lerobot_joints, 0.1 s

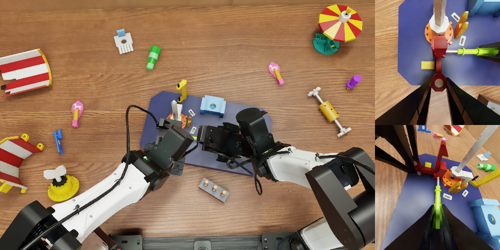R joints 27 97 30 22 -30 -46, 282 -13 41, 31 72 -61, 95 -20 25, 14. L joints -42 81 38 -23 -13 -27, 243 84 52, 42 -9 -90, -20 -98 0, 27. Camera 30 36 886, 33 -1 -94, -2 -100 0
{"right_j1.pos": 26.6, "right_j2.pos": 97.4, "right_j3.pos": 29.6, "right_j4.pos": 22.5, "right_j5.pos": -30.2, "right_j6.pos": -45.6, "right_grip.pos": 15, "left_j1.pos": -41.6, "left_j2.pos": 81.4, "left_j3.pos": 37.6, "left_j4.pos": -23.3, "left_j5.pos": -12.6, "left_j6.pos": -26.9, "left_grip.pos": 30}

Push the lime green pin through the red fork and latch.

{"right_j1.pos": 26.6, "right_j2.pos": 97.4, "right_j3.pos": 29.6, "right_j4.pos": 22.5, "right_j5.pos": -30.2, "right_j6.pos": -45.6, "right_grip.pos": 10, "left_j1.pos": -41.5, "left_j2.pos": 81.3, "left_j3.pos": 37.9, "left_j4.pos": -23.5, "left_j5.pos": -12.7, "left_j6.pos": -27.0, "left_grip.pos": 0}
